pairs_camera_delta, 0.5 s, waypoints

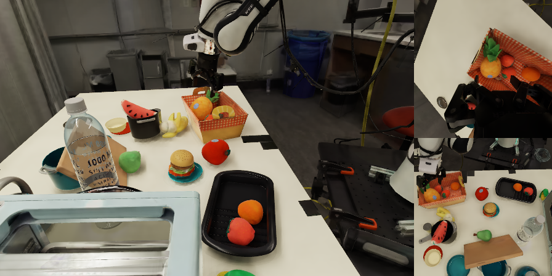R -15 -178 911, -14 70 71, 74 54 -39, 88. Camera 439, -2 -87 -50

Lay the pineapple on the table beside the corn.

position x=-12 y=+59 z=+60 rotation rx=-4.2 ry=-0.2 rz=-1.2
